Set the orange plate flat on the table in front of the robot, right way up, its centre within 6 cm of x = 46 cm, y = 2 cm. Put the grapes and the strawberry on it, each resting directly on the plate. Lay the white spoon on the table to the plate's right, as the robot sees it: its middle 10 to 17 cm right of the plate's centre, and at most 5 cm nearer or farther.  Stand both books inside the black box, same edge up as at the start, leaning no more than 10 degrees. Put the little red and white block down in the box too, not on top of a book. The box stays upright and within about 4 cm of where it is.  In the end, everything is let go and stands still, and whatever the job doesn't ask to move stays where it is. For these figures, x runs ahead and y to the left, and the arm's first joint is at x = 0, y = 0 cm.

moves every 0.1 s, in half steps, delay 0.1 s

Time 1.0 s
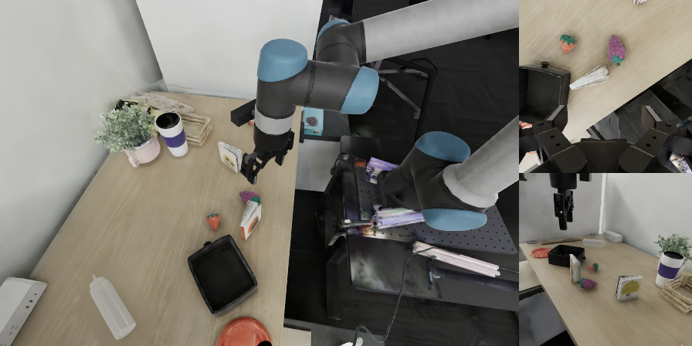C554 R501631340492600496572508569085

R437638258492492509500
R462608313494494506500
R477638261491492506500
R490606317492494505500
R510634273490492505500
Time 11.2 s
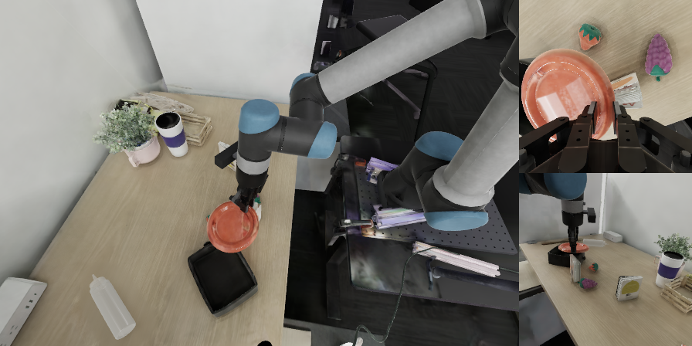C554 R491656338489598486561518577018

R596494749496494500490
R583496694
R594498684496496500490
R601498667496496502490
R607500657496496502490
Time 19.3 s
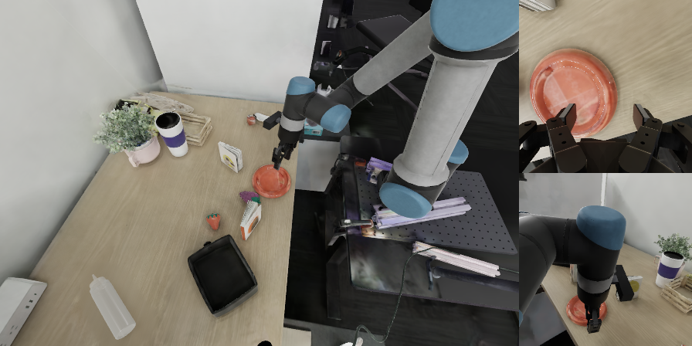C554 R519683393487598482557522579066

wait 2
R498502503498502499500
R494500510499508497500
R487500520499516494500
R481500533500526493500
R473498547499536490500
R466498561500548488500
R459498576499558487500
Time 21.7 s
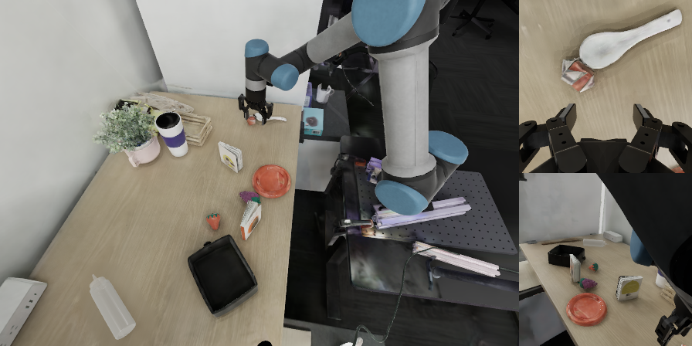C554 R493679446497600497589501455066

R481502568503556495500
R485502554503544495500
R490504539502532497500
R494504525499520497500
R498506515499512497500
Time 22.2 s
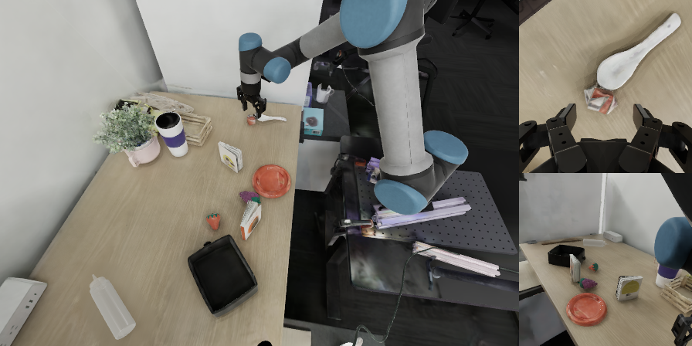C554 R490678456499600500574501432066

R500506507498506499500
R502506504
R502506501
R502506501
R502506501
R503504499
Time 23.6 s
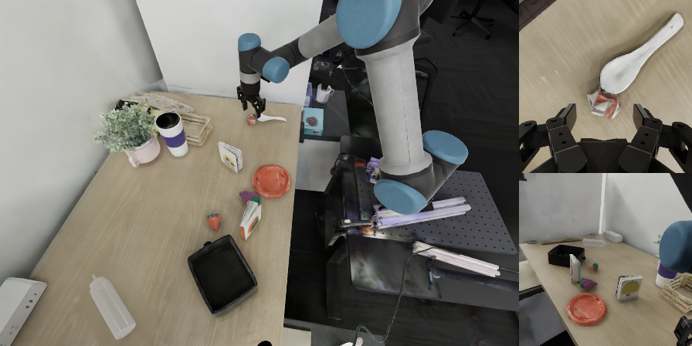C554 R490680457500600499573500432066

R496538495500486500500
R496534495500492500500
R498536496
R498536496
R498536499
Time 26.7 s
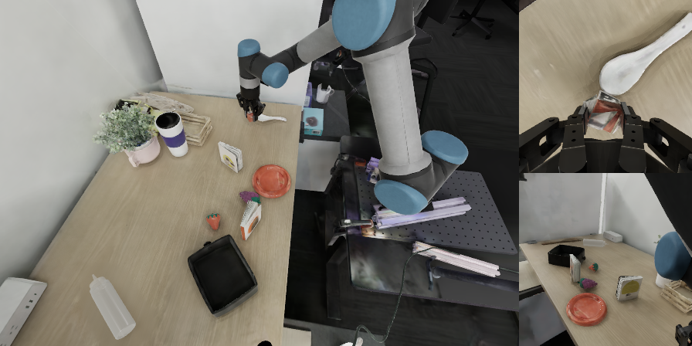C554 R490683456500600499578499437034

R498482503
R498488503
R498492503
R498494503
R498496503
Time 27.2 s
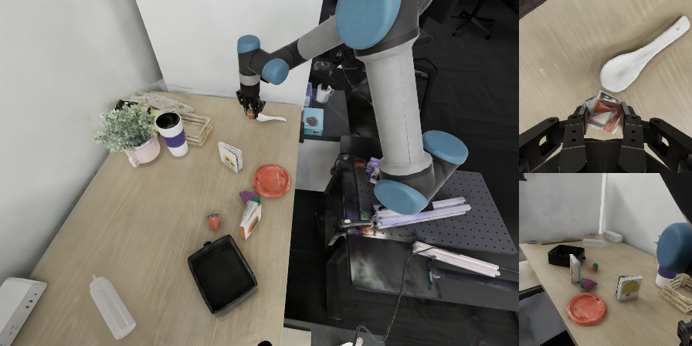C554 R489680456500600499578499437034

hold
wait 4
R490484468
R468442385500496500490
R451390278500492500490
R457400294500494500490
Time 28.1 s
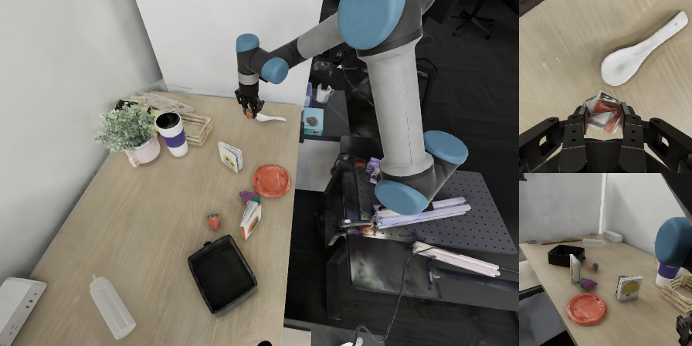C554 R487677452500600500578500438034

R465374225501492498490
R481406290501494498490
R496400261499492497490
R509414291498492499490
R513438340
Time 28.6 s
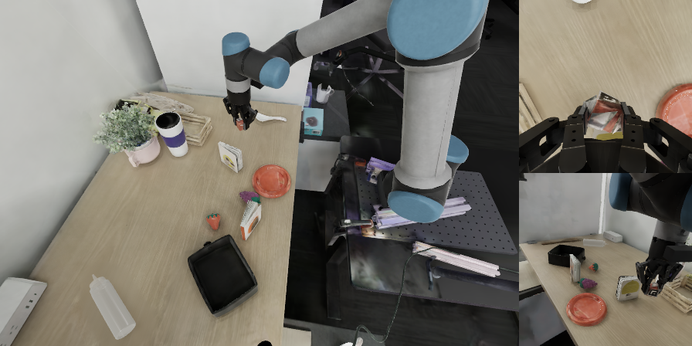C554 R482660418500600500580501441034

R512462394
R509482440
R506494468
R506500483
R504502490
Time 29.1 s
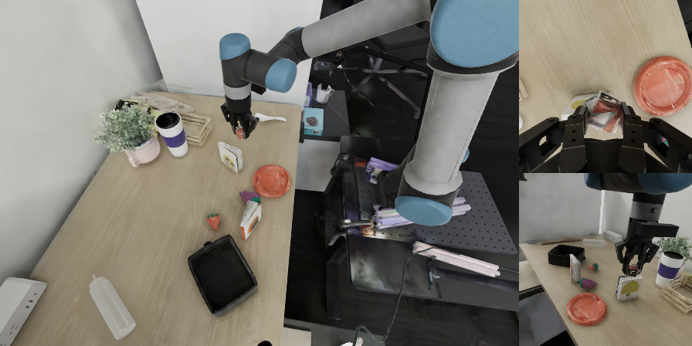C554 R483654402499600500582500443034

R504502493
R502502497
hold
hold
hold
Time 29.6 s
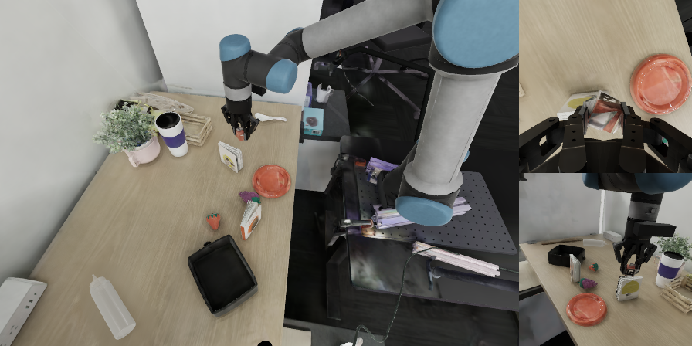C554 R483654401500600499582500443034

hold
R493502489
R473508450
R447516389500496500490
R422526316500494500490
R409536242500492500490
R426530279502492501490
R432538233502492501490
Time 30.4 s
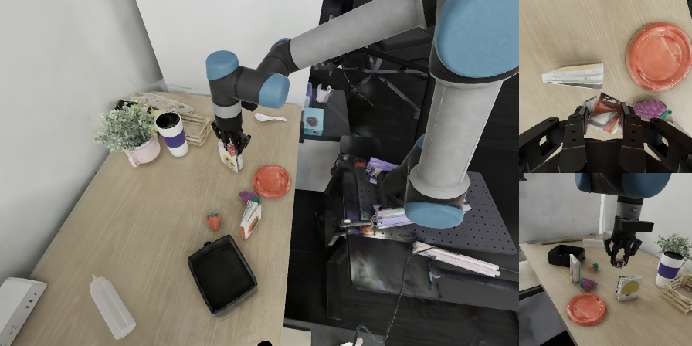C554 R477656385500600499583499444034

R454528299502494501490
R462536249500492500490
R478542205500490500490
R486536255500492500490
R503540228500492500490
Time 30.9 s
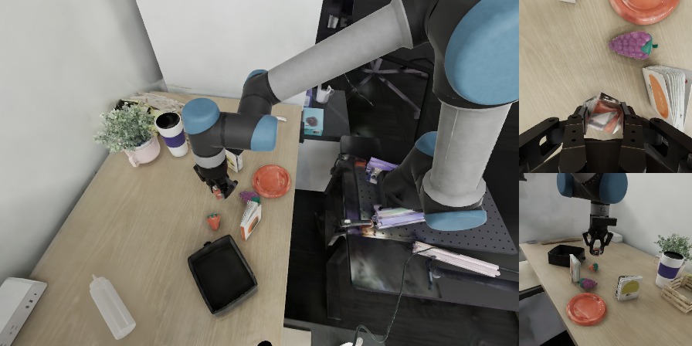C554 R468661344500600500585500448034

R507530301500494500490
R519532290500494500490
R527532300500494500490
R527528326
R520520373
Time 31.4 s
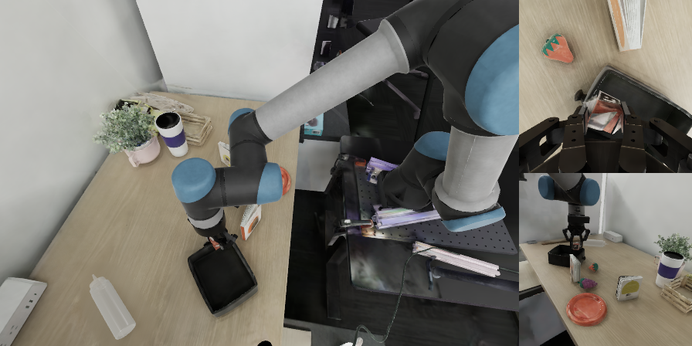C554 R470666310501600500587499451034

R514514421
R505508458
R501506479
R497504489
R496502495
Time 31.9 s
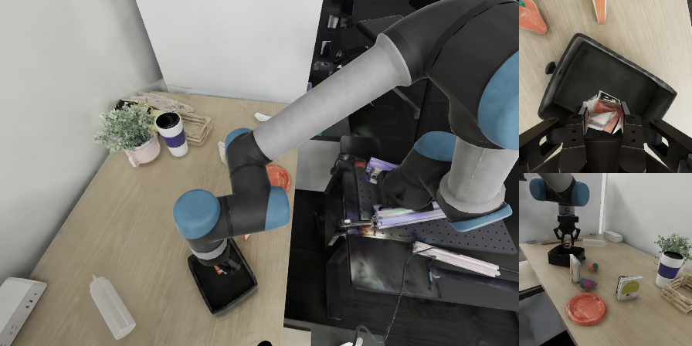C554 R473668298501600500588499452034

R497502498
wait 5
R502512501
R502524501500498500490
R502526501
R502534501
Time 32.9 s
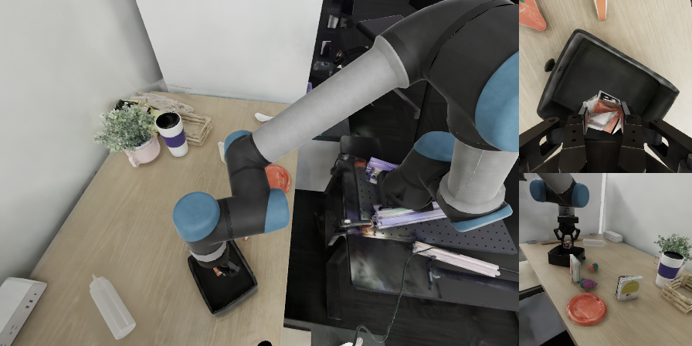C554 R472669297500600500588500452034

R502540501
R503534502
R503538502
R503542502
R503536502
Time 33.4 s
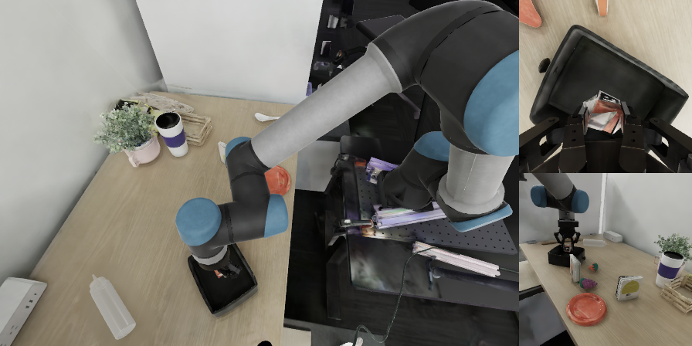C554 R472674297500600500588500452034

R503540502
R503542502
R503538502
R503540502
R503542502
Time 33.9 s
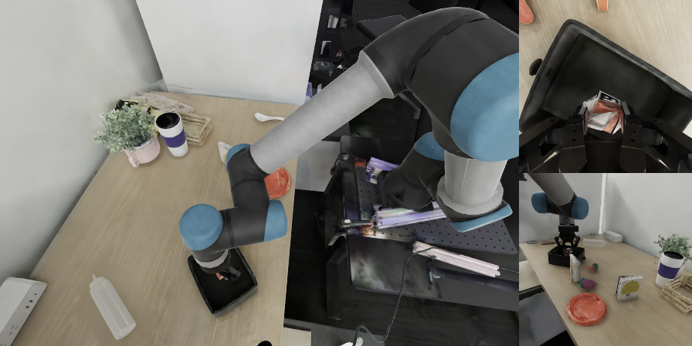C554 R472680297500600500588500452034

R503536502
R504532500
R506526501
R506520501
R503516502
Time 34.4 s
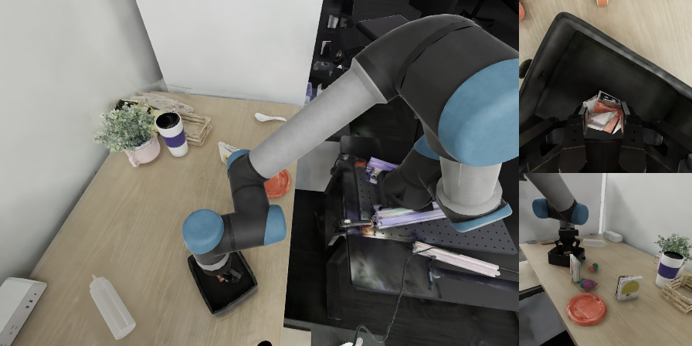C554 R472684297500600500588500452034

R503512502500498500516
R503508502500498500516
R503506502500498500516
R503504502500500500516
R503504502501500498513
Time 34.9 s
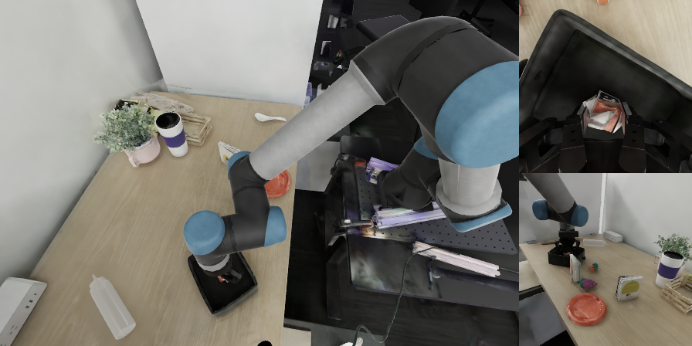C554 R472686297500600499588500453043

R503502502
R503490502
R502476501
R502470501
R498460499500500500513
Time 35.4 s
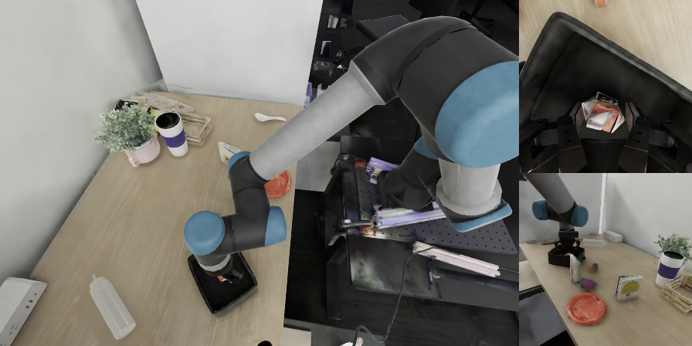C554 R473686298501600500588499453050

R498452499499500502513
R496454500499500502513
R496450500501500503513
R494448499
R494450499
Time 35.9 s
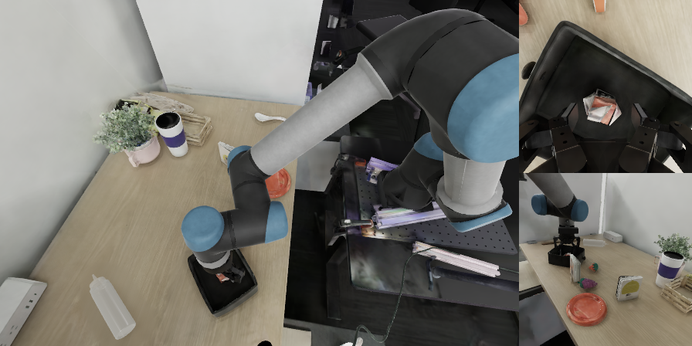C554 R473681298501600500588499453062

R494448499
R497446498
R497450498
R497448498
R497446498
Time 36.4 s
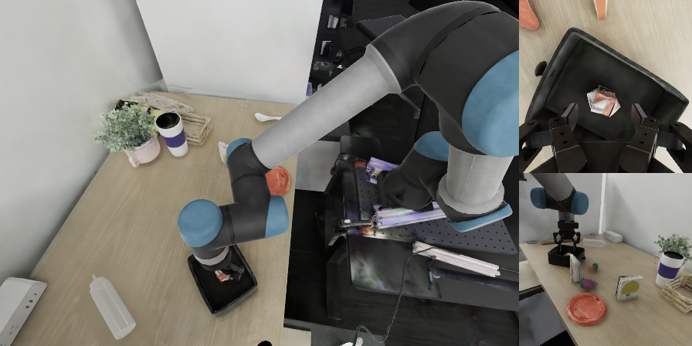C554 R473675298501600500588499453062

R497450498
R495460497
R495470497
R495478497
R497484498
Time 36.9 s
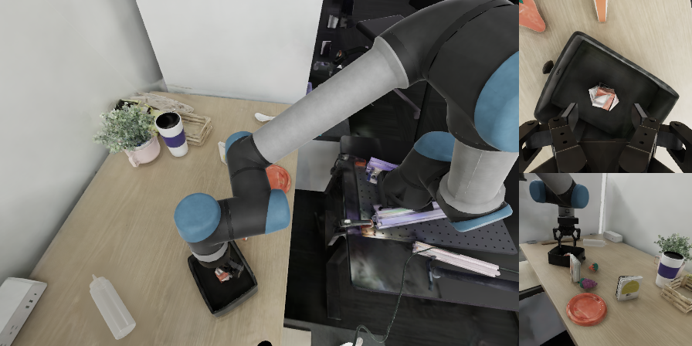C554 R473670298501600500588499453062

R497486498
R497488498
R499492497
R499496497
hold
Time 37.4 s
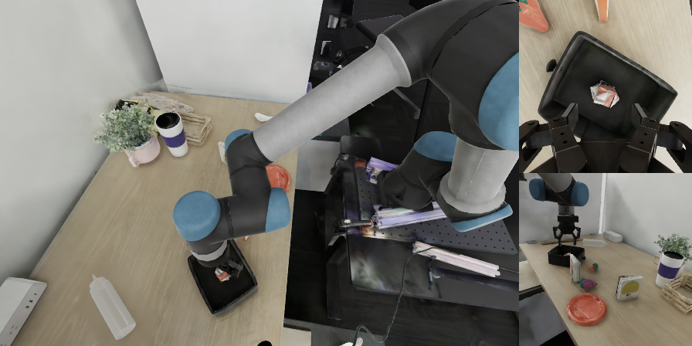C554 R473668298500600500588500453062

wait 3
R507498526
R526488587498496499500
R557476661498492499500
R589470719500488500500
R581476688500490500500
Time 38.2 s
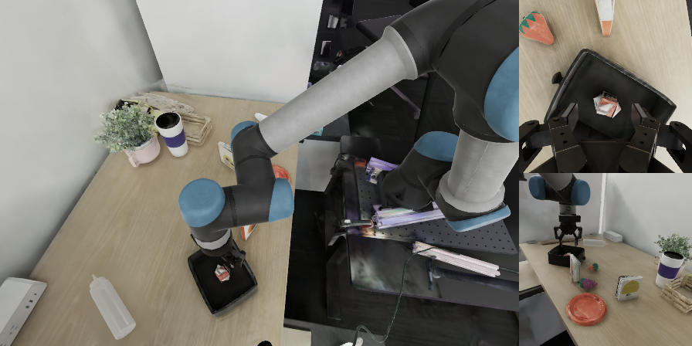C554 R475666306500600500589500454062

R596480686500490500500
R587488647500492500500
R566494605
R546498566
R524500537
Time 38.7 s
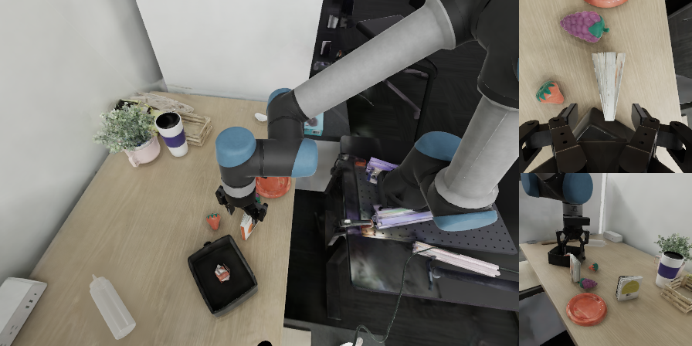C554 R488663331500600500591500459062

R513500517
R506500509
hold
R498502496
R496502495
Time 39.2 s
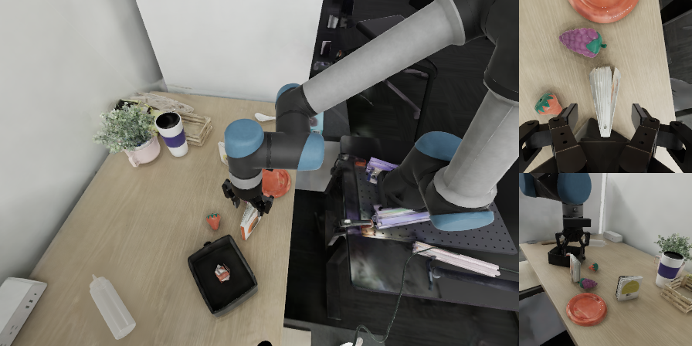C554 R491663336500600500591500460062

R494500494
R494500494
R496500495
R498502496
hold
hold
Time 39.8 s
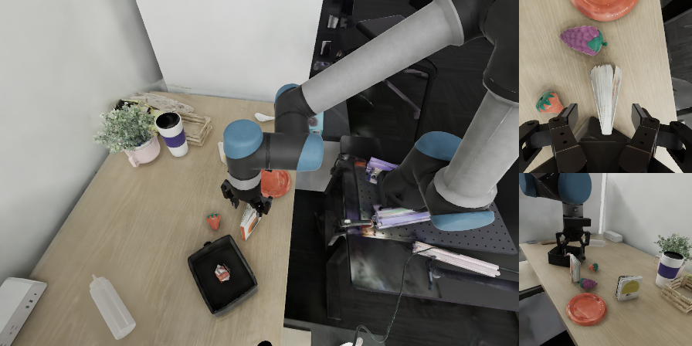C554 R490663335500600500591500459062

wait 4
R502512501500498500500
R504524500500496500500
R504524500
R504532500
R503538499
R502532501
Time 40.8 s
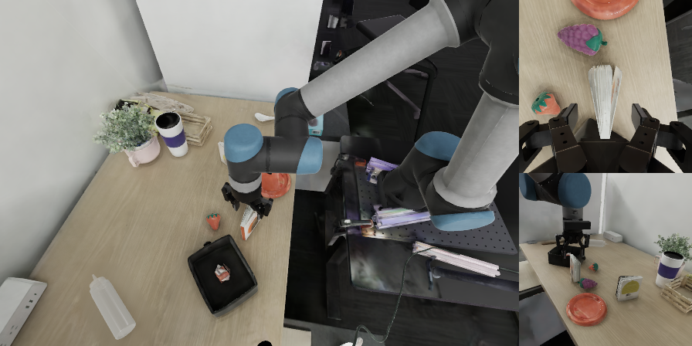C554 R490666335500600500592500461062

R502536501
R502540501
R500532500
R500524500
R500516500
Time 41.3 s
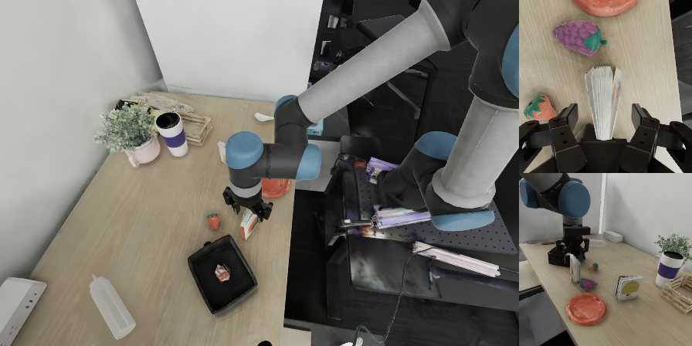C554 R490671335500600500592500461062

R500508500
R502506501
R502502501500498500460
R502502501500498500460
R500500500500498500460
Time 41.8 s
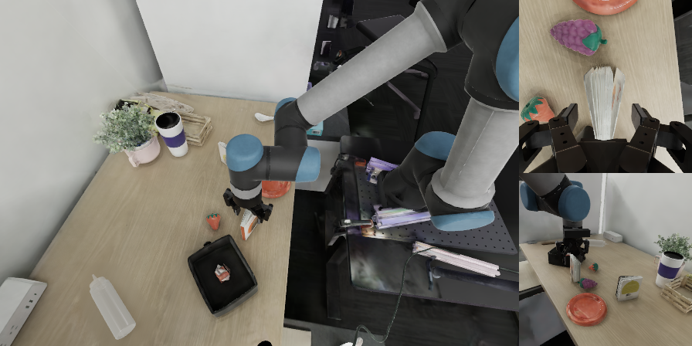C554 R490672335500600500592500461062

hold
R500498500500500500460
R500498500500500500467
R500498500500500500478
R500498500500500500478
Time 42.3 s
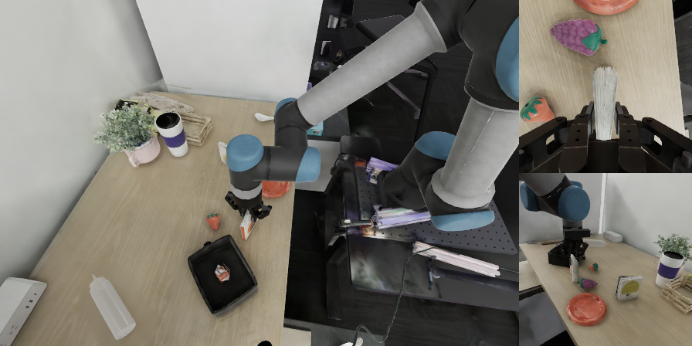C554 R490673335500600500592500462022

R500498500500500500487
R500498500500500500487
R500498500500500500487
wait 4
R497488501
R497476501
R497472501
R497464501
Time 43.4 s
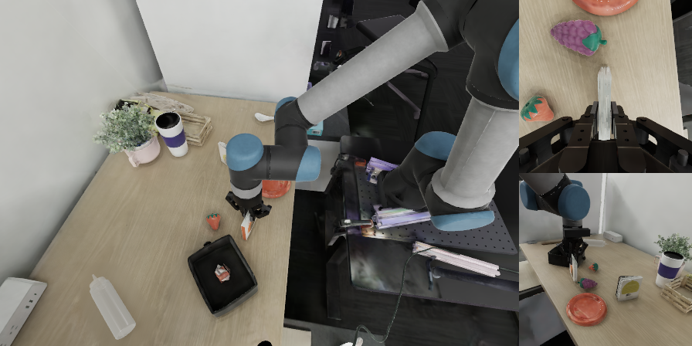C554 R491671335500600500592500462013

R497460501
R499464502
R499460502
R500458500
R500462500
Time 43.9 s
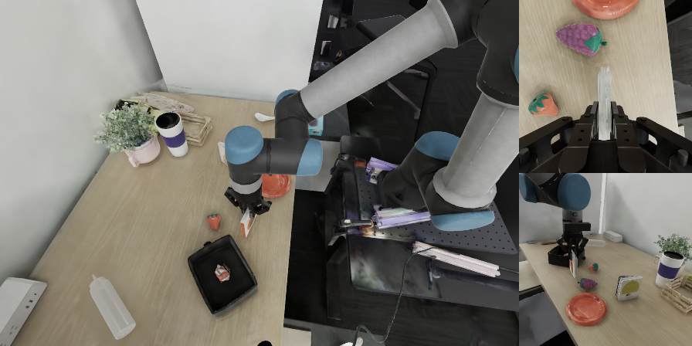C554 R491667335500600500592500462013

R498460499
R498458499
R497462501
R497460501
R498458499
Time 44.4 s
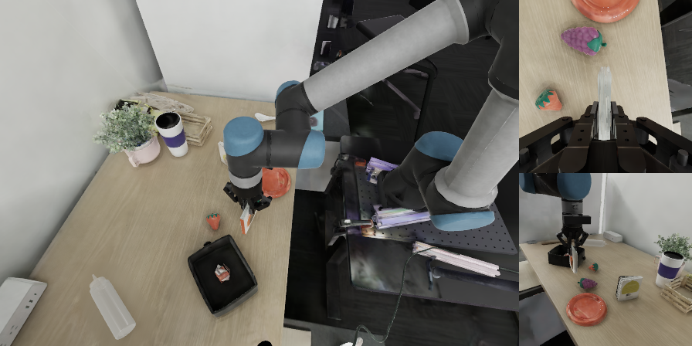C554 R491660335500600500592500462013

R498462499
R498460499
R500458500
R500462500
R500472500
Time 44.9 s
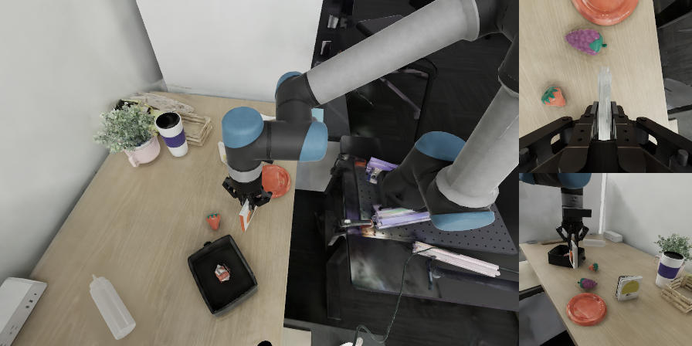C554 R491654335500600500592500462013

R498482499
R497490501
R497494501
hold
hold
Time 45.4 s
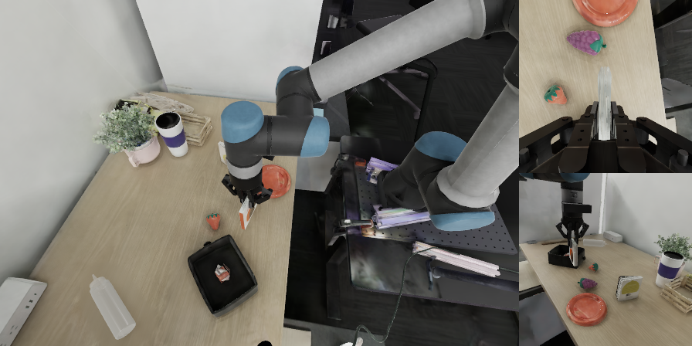C554 R490651335500600500592500462013

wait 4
R499500494500496500490
R492500483500484500490
R483500463500466500490
R476502440500446500490
R469502417500426500490
R463504397501410498490
R463506382501400498490
